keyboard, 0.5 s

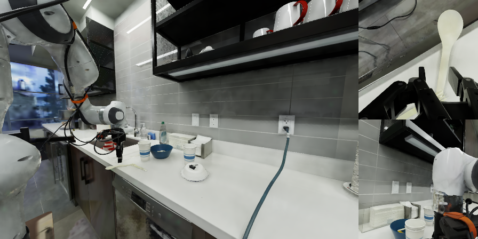R -357 307 680, 1 100 -3, -37 4 93, 36. Camera 359, 0 9 100, 100 0 0

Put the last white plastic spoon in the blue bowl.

> s1 x1
